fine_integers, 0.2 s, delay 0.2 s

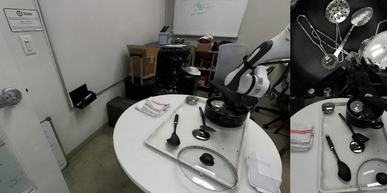R 614 -326 98, 30 -19 -93, 91 -24 34, 7. Camera 434 606 598, 61 -64 -47, -72 -69 -1
61382,-32647,9767,22320,16871,1878,703

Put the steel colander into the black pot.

61817,-33518,6293,22248,16434,2059,6
